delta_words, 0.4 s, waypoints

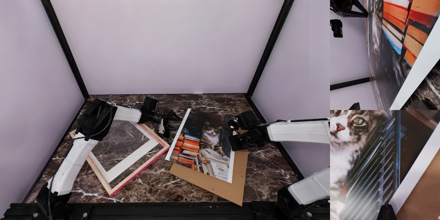R 329 649 469, -8 90 43, 98 0 18, 0. L 60 631 598, 94 34 -6, -34 94 -2, 67. Camera 671, -1 66 75, 100 1 0

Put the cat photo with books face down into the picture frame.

R right 1 down 2 near 1 tipaway 0 L right 18 down 2 near 16 cw 3 tipright 1 open 1
